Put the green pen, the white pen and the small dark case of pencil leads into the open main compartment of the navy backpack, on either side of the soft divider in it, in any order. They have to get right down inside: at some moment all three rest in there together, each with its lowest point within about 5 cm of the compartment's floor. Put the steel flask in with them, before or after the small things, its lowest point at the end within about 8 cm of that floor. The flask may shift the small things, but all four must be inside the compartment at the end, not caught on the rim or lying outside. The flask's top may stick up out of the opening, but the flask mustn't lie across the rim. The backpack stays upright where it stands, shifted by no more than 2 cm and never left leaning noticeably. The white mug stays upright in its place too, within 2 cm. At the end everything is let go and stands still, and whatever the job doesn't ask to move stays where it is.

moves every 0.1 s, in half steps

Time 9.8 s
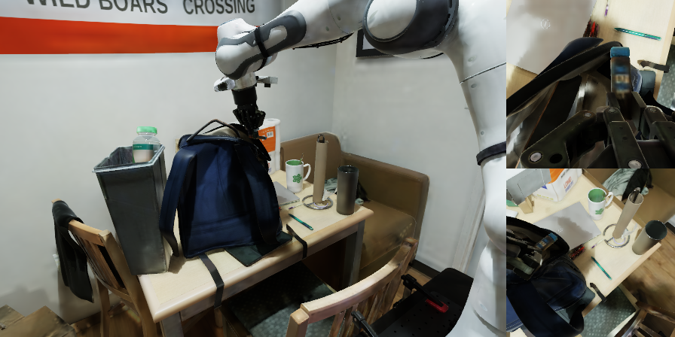C520 R496552476517597520569503427019e565482374

R494486481492494502490
R499492488494496502490
R502496493
R503498497
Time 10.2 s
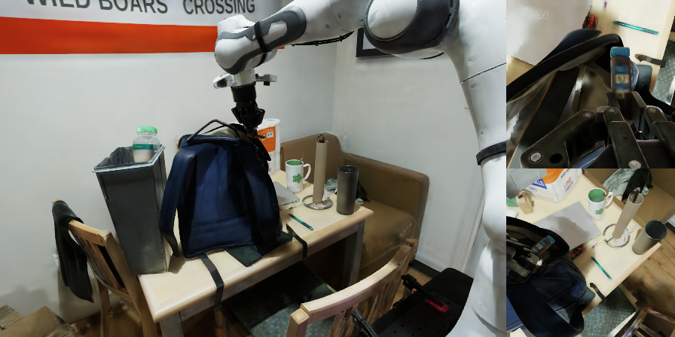C520 R495551475515597517570501429019e565482374

hold
hold
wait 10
R485502500493500506490
R471502502487500512490
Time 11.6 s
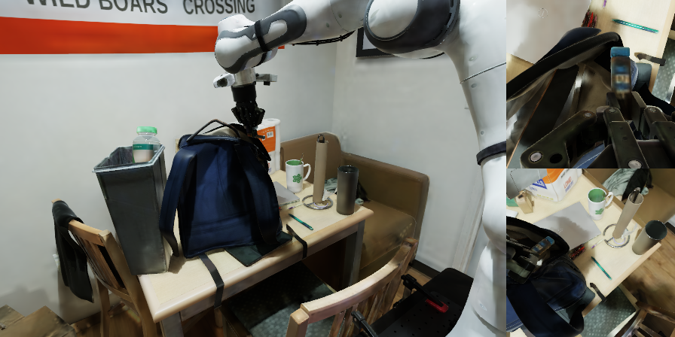C520 R495551474514598515570501429019e565482374

R454512507472498525490
R441522519461498537490
R441544528451498546490
R448564536446500551490
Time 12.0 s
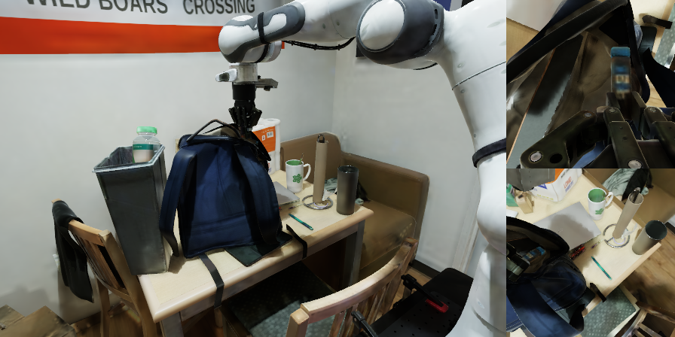C520 R489553472497600495570499429019e565487381

R456580536451500548490
R460588535459500543490
R460588528474500531490
R460582520483498520490
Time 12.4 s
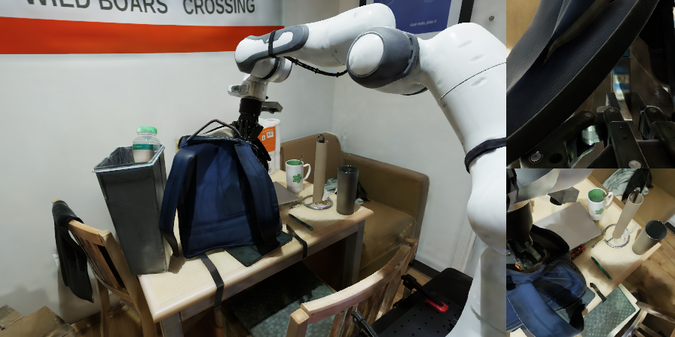C520 R486565474478594474570497428019e567499392

R463562517493498510490
R467546516498500507490
R476528517
R481516520
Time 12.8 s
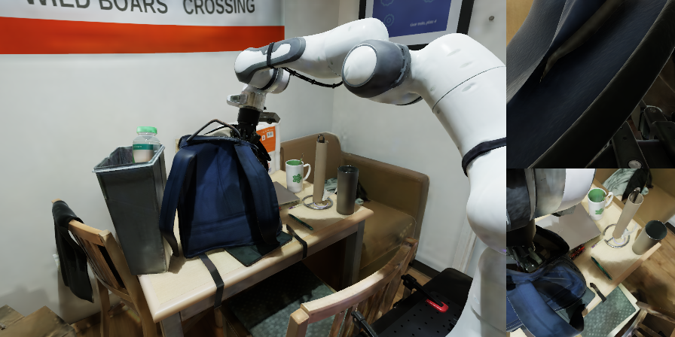C520 R483572474476593471570496429019e566503394

R485510521505500503514
R485510521505500503512
R487510520505500503512
R489512520505500503505
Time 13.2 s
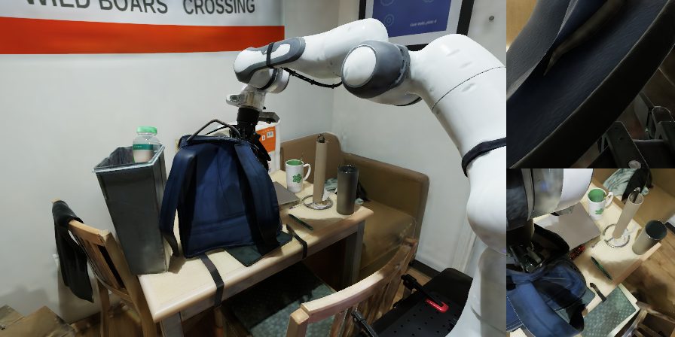C520 R482571474475593471570497429031e566503394

R491512517
R494510514
R497508511
R500504506
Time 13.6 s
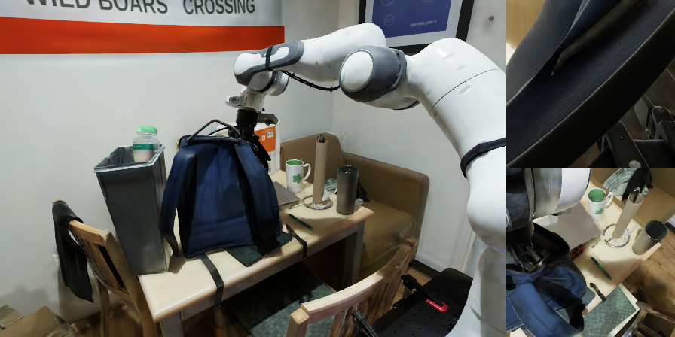C520 R481573476474592472570498429031e565506395

R501500504
hold
R504498501
R504500501
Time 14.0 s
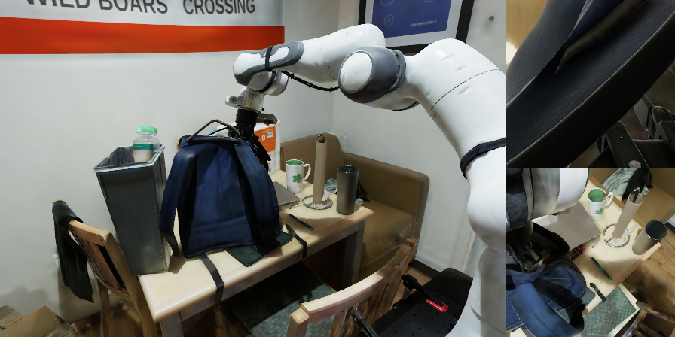C520 R481573476474593473570499429031e565506395

R504500501
R504500501
R504500501
R504500501
R504500501
R504500501
hold
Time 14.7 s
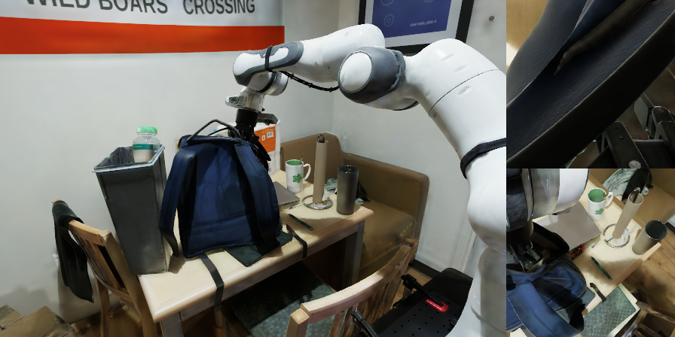C520 R481573477474593473570499429031e565506395

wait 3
R505486496
R507474496
R513458496
R519448492499502498500
R527440492502504491500
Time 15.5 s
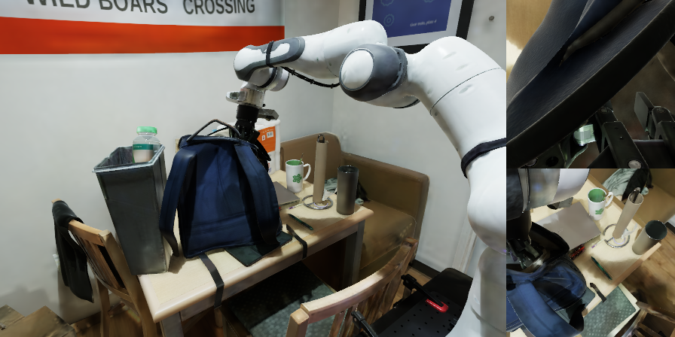C520 R482568478475593475570500429031e565504395

R533436490504506486500
R536442489508508479500
R536450489512510471500
R536464487515512466500
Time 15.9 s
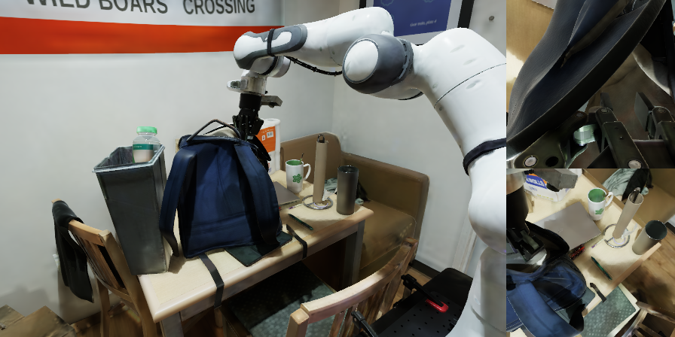C520 R487561479481596481569499427031e566500392

R535474485517512466500
R538482487517514466500
R542488486519516465500
R547492488519518465500
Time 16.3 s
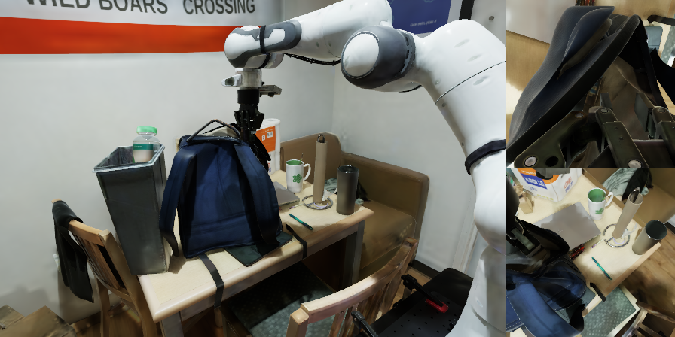C520 R492556481499600494563496423031e563496388

R549494490521518465500
R550500494523520466500
R551506496524522468500
R555516496523524472500
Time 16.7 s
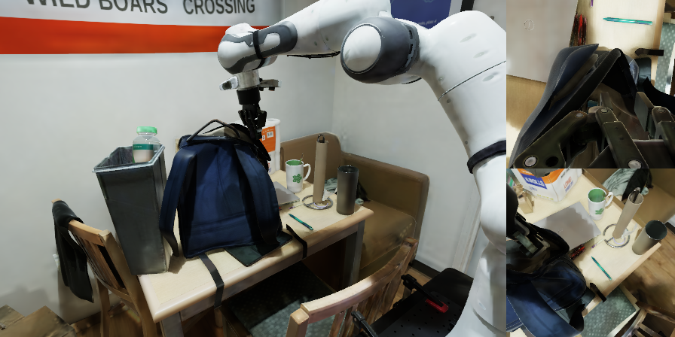C520 R500556483517598506555496417031e561493384

R560522497524526474500
R570538504524530476500
R576550509525532480500
R581574522528536488500
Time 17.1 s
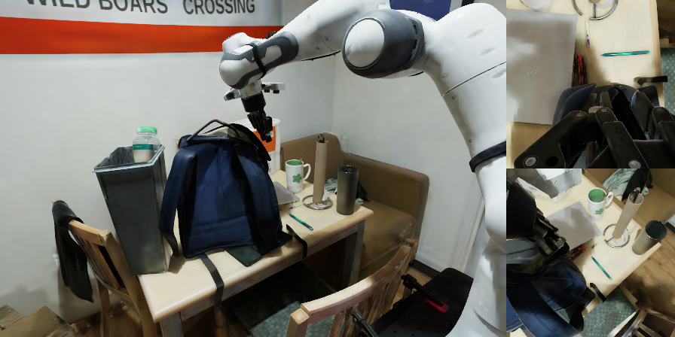C520 R509560488530594517543502410031e561490381

R584592532529540493500
R582614545532542501500
R576628553532540509500
R561636553528534517500
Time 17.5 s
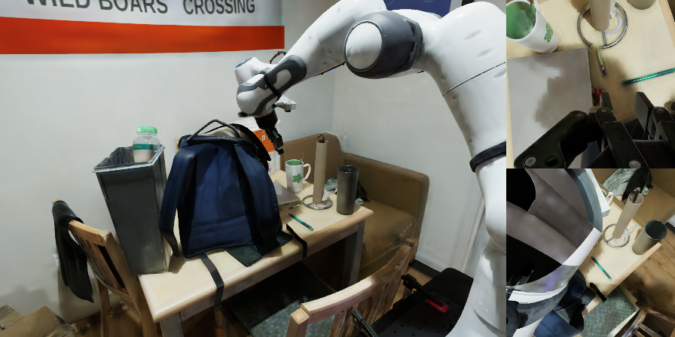C520 R522575498535590526525518405031e563490382

R551640552521530523500
R540638543512522526500
R532632537504516528500
R522638525492504529500
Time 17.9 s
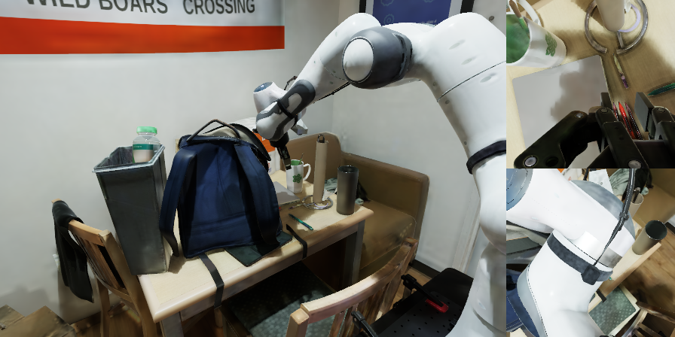C520 R530594508528591531513528405031e565495388

R513646517482496532500
R501648502471482529500
R490644495464472527500
R479624494467466522500
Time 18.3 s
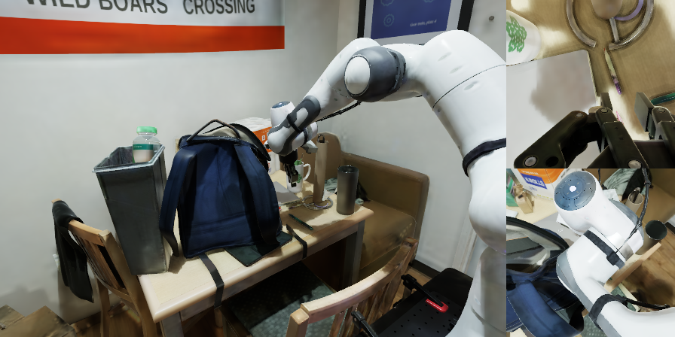C520 R535615509516596521519518403031e570503396

R472608496472464519500
R472586496479470514500
R472570496482476511500
R473546493488486510500
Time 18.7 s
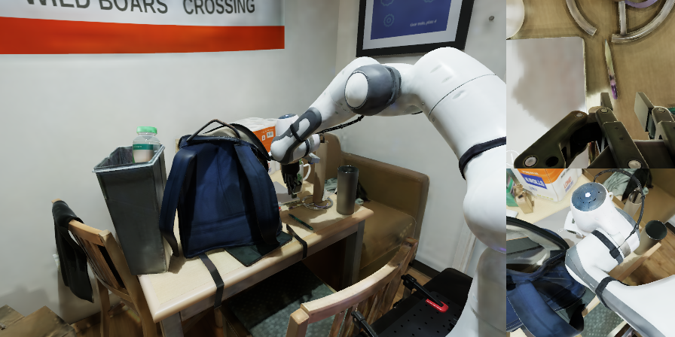C520 R535627509510598515534511407031e573511402

R473526493490492509500
R474512491492498509500
R476506488492500509500
R480508487492500509500
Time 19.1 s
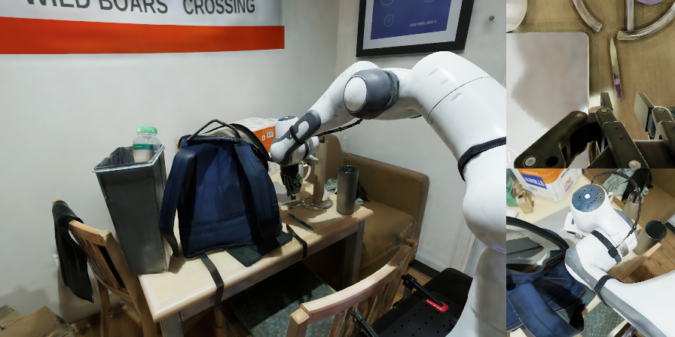C520 R534628510509599515536511407031e573514402

R481510485492500509500
R486510487493500506500
R491506492495502504500
R497504497
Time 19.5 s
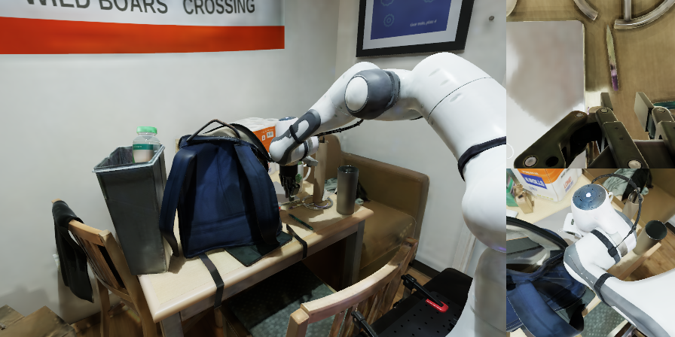C520 R532630508506599512536509407031e573514403

hold
hold
hold
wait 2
R500506500500496500500
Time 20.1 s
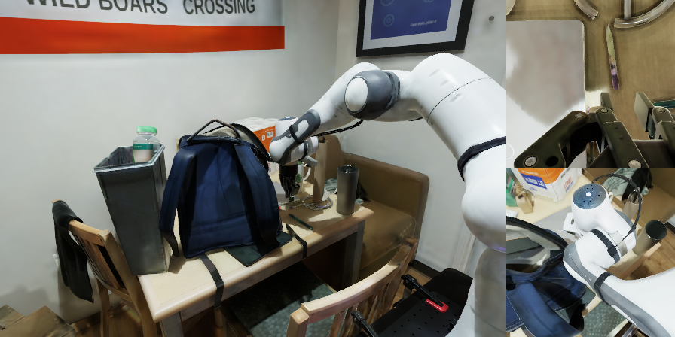C520 R532630508506599511535508407031e574515403

R501512502502494499500
R501526504502488499500
R502538506502484499500
R503546510502482501500
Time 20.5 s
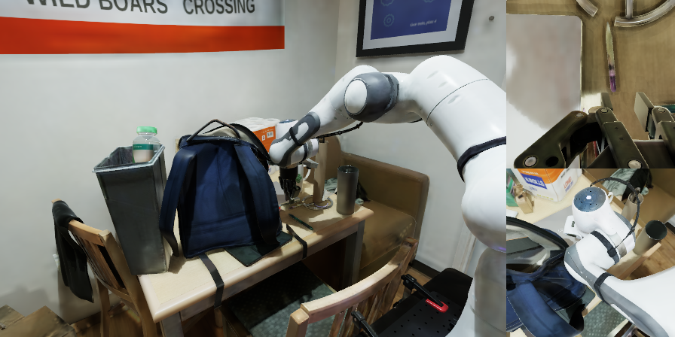C520 R532633507506599510541507409031e574516404

R503548512504482501500
R502544514504482501500
R503538516506484500500
R501528516506486500500
